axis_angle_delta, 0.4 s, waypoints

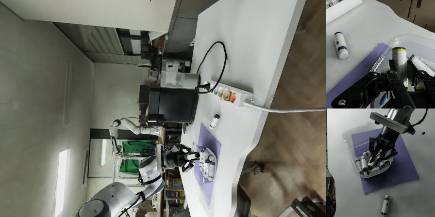R 578 24 70, -49 -67 -55, -77 63 -8, 23. Camera 50 -497 308, 88 47 -10, -7 -9 -99

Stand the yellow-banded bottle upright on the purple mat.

position: 1.0 3.0 5.0; rotation: -0.25 -0.94 -0.21 32.3; gripper: 0.0
